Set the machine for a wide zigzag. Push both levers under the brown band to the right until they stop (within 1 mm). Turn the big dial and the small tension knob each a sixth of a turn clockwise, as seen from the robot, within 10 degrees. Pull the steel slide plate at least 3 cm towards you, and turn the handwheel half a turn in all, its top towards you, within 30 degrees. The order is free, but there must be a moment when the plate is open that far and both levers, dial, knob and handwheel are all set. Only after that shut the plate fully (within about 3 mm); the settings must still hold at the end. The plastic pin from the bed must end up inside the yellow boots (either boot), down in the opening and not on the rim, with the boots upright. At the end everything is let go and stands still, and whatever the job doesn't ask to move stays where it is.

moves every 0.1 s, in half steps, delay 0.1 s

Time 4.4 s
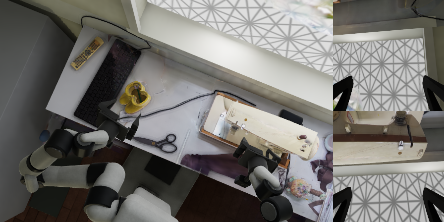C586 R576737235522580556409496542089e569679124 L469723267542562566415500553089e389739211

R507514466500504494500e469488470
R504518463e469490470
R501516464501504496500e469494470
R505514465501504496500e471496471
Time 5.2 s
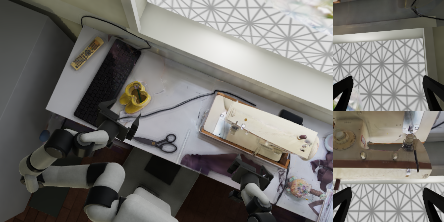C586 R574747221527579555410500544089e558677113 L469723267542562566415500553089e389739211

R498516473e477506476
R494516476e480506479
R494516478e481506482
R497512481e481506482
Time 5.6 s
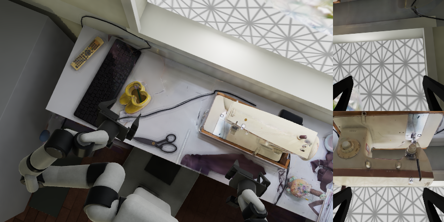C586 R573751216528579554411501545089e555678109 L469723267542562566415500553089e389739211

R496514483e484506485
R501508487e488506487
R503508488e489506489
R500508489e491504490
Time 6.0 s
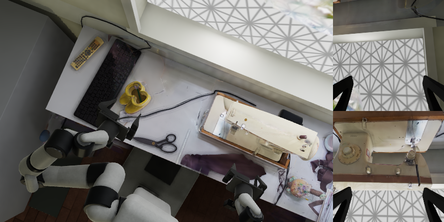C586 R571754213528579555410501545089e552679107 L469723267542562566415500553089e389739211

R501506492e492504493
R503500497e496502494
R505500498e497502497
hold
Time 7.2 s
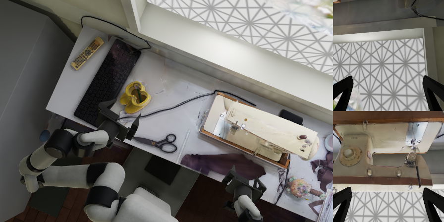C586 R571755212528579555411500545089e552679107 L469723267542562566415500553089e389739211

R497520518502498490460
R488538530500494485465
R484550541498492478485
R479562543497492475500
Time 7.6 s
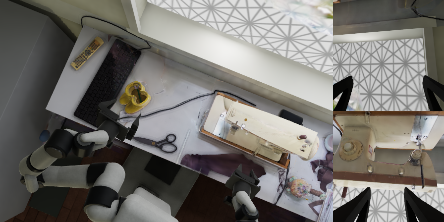C586 R573760217537573557411510545039e557679113 L469723267542562566415500553089e389739211

R477562547499490476500
R479550532498492484500
R486550531498494482500
R486554542499492476500
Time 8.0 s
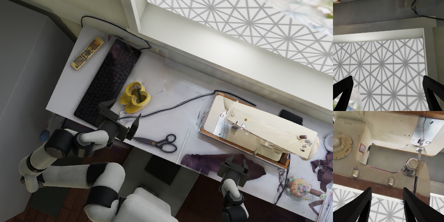C586 R571769225547565560412524542039e567679129 L469723267542562566415500553089e389739211

R480552533497492481500
R479548532498492484500
R487548533501494481500e535550568
R482548534500494483500e533556563
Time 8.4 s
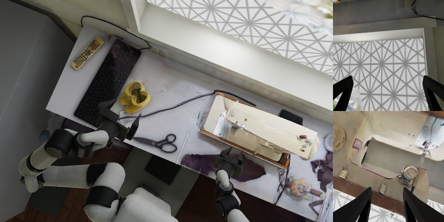C586 R570778232554557562416538538039e573684143 L469723267542562566415500553089e389739211

R481530520498496493500
R489522517498498493500
R493516523502498490500
R489520523501496492500
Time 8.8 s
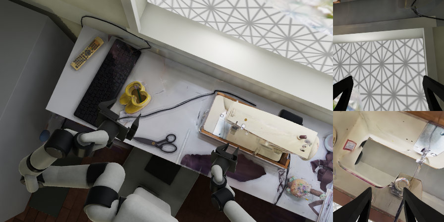C586 R569784235557554562418544537039e577691151 L469723267542562566415500553089e389739211

R488518519500496494500
R491512518502498494500e509528514
R492506514501498496500e508526507
R493510508500498496500
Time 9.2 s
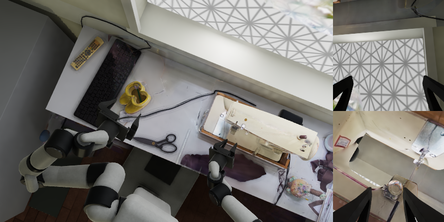C586 R568786239557551564419546536039e578695155 L469723267542562566415500553089e389739211

R495514507
R494514510500500496500
R491508512
R491502512
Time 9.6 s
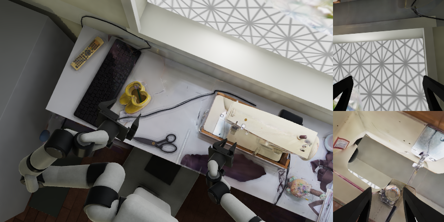C586 R567789239559550564420549536039e579698157 L469723267542562566415500553089e389739211

R495498507
R498498506
R496498505
R496498505
R496498505
R497500503
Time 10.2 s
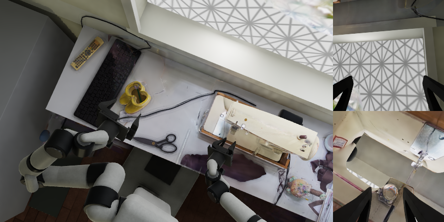C586 R567788240559549564420549536039e579698157 L469723267542562566415500553089e389739211

hold
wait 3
R503500510499498497500
R505498521
R509498527
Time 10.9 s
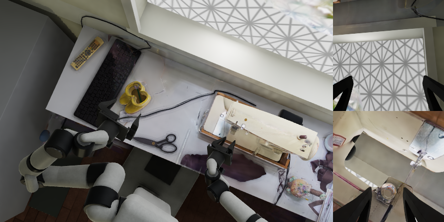C586 R568788242559548565421550535039e579699159 L469723267542562566415500553089e389739211

R508500523
R507504516
R504504512
R504504510
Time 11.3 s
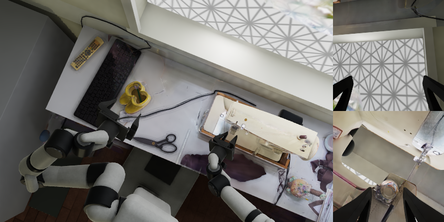C586 R569787246560548565421551535039e579699161 L469723267542562566415500553089e389739211

R504504510497498503500
R504504510
R502502505500500500472
R500500500500500500472
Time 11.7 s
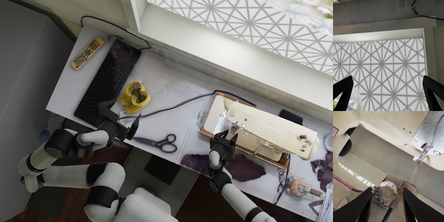C586 R569788248559549565421550534027e579699162 L469723267542562566415500553089e389739211

R501502498500500500485
R501502498499500502490
R501502498499500502490
R503500499500500500490
R501502498502500505490
R501502498503500510490
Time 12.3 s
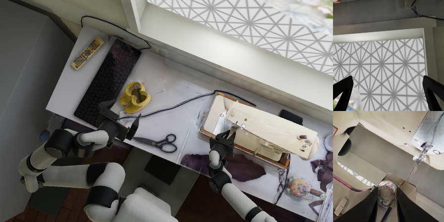C586 R569788248558549565420550534022e579699161 L469723267542562566415500553089e389739211

R499500502507500520490
R498502499509500525490
R498502499512500530490
R498502499513500533490
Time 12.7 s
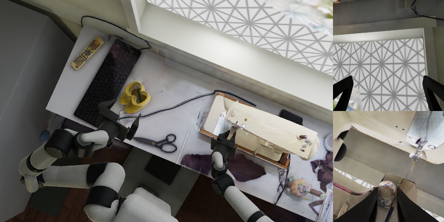C586 R569787248550553568413534536022e579699157 L469723267542562566415500553089e389739211

R498502499515500534490
R501502498515502534490
R500502500515500534490
R500502500514500536490
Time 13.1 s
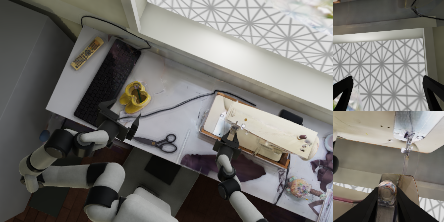C586 R569787248537556574408509539022e580700151 L469723267542562566415500553089e389739211

R500502500514500536490
R498502499513500533490
R498502499513500533490
R498502499515500534490
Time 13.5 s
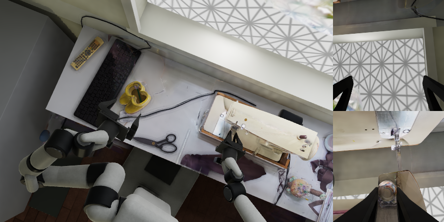C586 R569787248523556580409483538022e580702147 L469723267542562566415500553089e389739211

R498502499515500534490
R497502501515500534490
R497502501512500529490
R496502500510500523490
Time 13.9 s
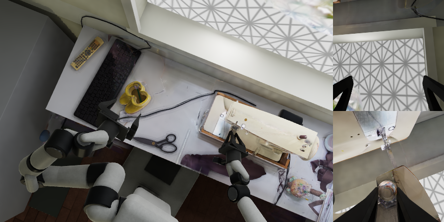C586 R569787248510552585416459535022e581704145 L469723267542562566415500553089e389739211

R496502500506500517490
R496502500504500512490
R497502501502500507518
R497502501501500503518
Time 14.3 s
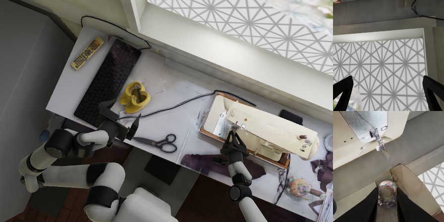C586 R569787248506550587419451534026e581705144 L469723267542562566415500553089e389739211

R497500501502500501513
hold
hold
hold
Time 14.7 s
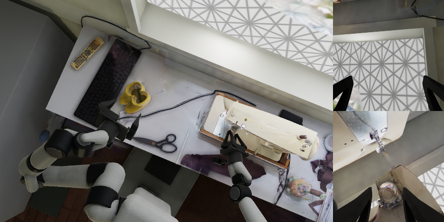C586 R569788248506549587420451534038e581706144 L469723267542562566415500553089e389739211

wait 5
R494498489
R490498477
R486496464495500496500
R494496457491502490500
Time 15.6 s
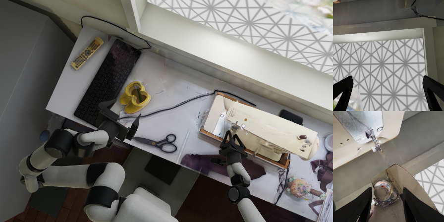C586 R566788245505550587420451533038e581704143 L469723267542562566415500553089e389739211

R504484469488504480461
R512478481487504473461
R513478488484502470476
R515482489480502468500
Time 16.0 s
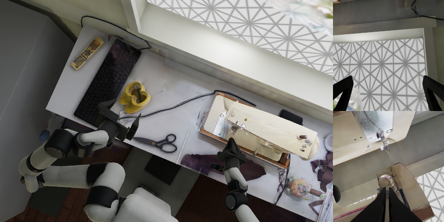C586 R567784241516555582414467539000e579699140 L469723267542562566415500553089e389739211

R514480491480502468500
R514478493482502469500
R512484492484502474500
R507488492487502480500
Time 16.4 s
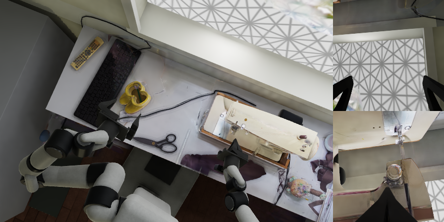C586 R571780241530560574410491543000e578694139 L469723267542562566415500553089e389739211

R506492491489502485500
R498496495492500488500
R498500495496498494500
R496502494
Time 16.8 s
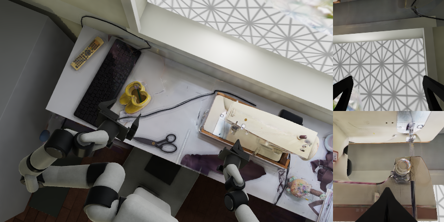C586 R572779240535560571411499545000e577692139 L469723267542562566415500553089e389739211

R496504494
R498504493
R498504493
R500502496
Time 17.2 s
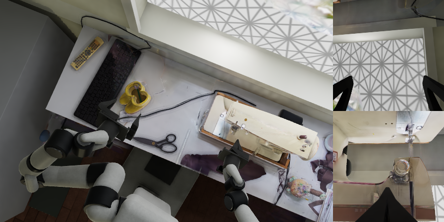C586 R571779240535561571410500544000e577692139 L469723267542562566415500553089e389739211

hold
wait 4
R499496504503500499500
R502492507506502496500
R502488512511502494500
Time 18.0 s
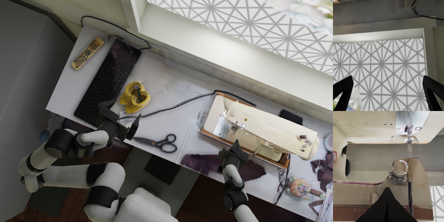C586 R571778240536559572410501544000e577692139 L469723267542562566415500553089e389739211

R504484517516502493500
R505488521515502495500
R506492522510502496500
R512498524505502498500
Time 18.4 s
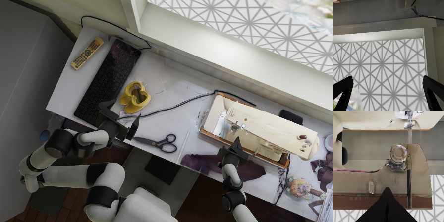C586 R572775244538551577410501544000e577693141 L469723267542562566415500553089e389739211

R514498525
R516496524
R518500516
R520504504
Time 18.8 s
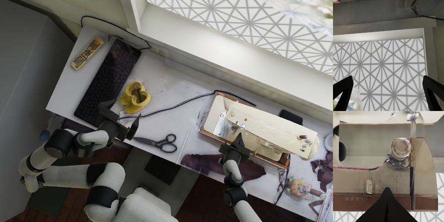C586 R574774247539549578410501544000e578694143 L469723267542562566415500553089e389739211

R522502498
R524502492
R530502490
R534500490
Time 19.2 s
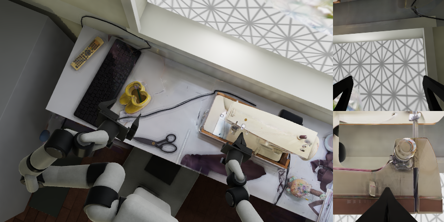C586 R576775247537550578410500543000e578694142 L469723267542562566415500553089e389739211

R534500490
R532498491
R534498490
R537500487
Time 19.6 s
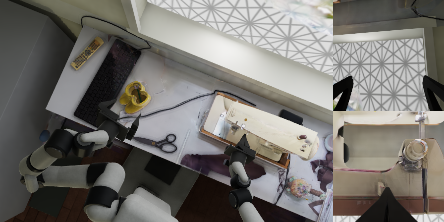C586 R578775245536550579409499542000e578693140 L469723267542562566415500553089e389739211

R537500487
R534500490
R532502491
R532502489
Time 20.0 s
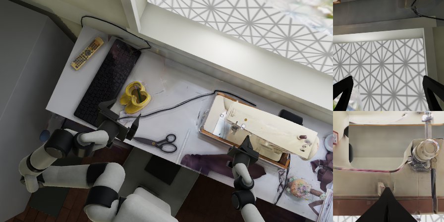C586 R581775244536550579409499542000e577693139 L469723267542562566415500553089e389739211

R534500490
R533500492
R532500491
R526500493
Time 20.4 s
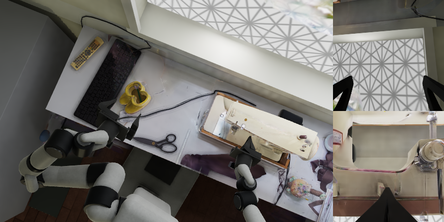C586 R583775243536550579409500542000e577693139 L469723267542562566415500553089e389739211

R524500494
R521500495
R521500495
R521500495
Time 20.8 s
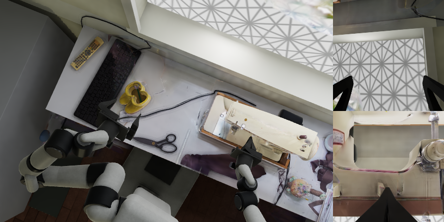C586 R584775243537550579409500543000e577692138 L469723267542562566415500553089e389739211

R514498497
R516498498
R514498497
R514498497
R514498497
R514498497
R514498497
R514498497
R514498497
R514498497
R506498500
R499498504
R489498506
R481498510
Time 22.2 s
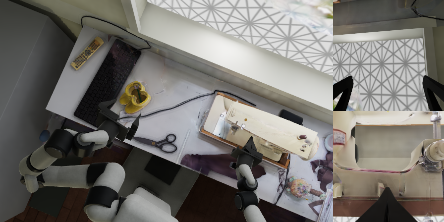C586 R584775243538550578410500544000e577693138 L469723267542562566415500553089e389739211

R476500508
R468500505
R469500492
R466502482
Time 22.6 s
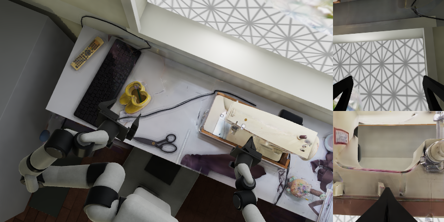C586 R583775243540550577411501546000e577692138 L469723267542562566415500553089e389739211

R474500474
R480496475
R491496479
R498496484504496501500
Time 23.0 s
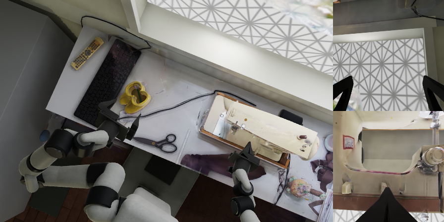C586 R583776237541551576411501546000e576691135 L469723267542562566415500553089e389739211

R510496487
R516500487
R520500493
R517498500
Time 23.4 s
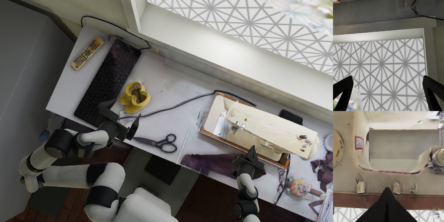C586 R588776234540550577411502546000e575690133 L469723267542562566415500553089e389739211

R512498513
R508498523
R501500524501494503500
R492504527500492504500
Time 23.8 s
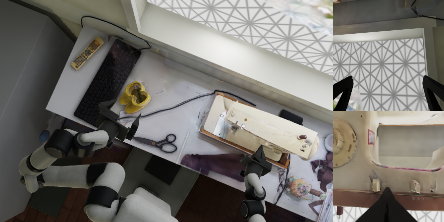C586 R595774236542548577412502547000e575690133 L469723267542562566415500553089e389739211

R493508517499494504500
R497506507
R495506502
R496504500
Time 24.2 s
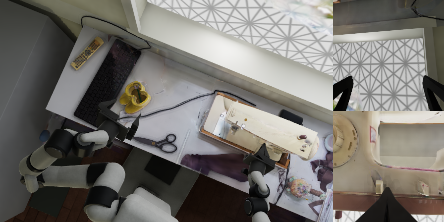C586 R597774237541549577411502546000e575691134 L469723267542562566415500553089e389739211

R493504502
R496504500
R498504499
R503504497
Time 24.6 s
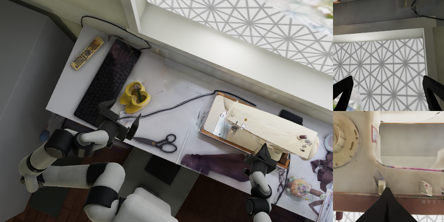C586 R598774237539549578410501544000e575690134 L469723267542562566415500553089e389739211

R506504496
R504504495
R504504495
R506504496
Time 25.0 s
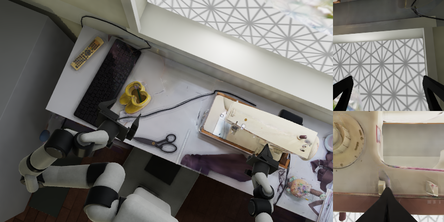C586 R600774236539549578410501544000e575690134 L469723267542562566415500553089e389739211

R507504494
R509504495
R511504494
R514504491
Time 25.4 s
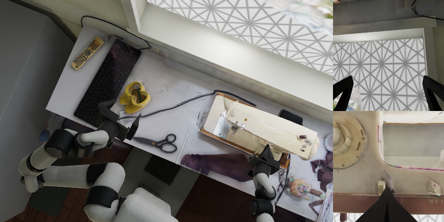C586 R600774236537549579409500542000e575690133 L469723267542562566415500553089e389739211

R514504491
R514504493
R514504493
R514504491
R514504493
R514504493
R514504493
R514504491
R514504493
R514504493
R514504493
R514504493
R514504491
R507504494
R499504497
R491504501
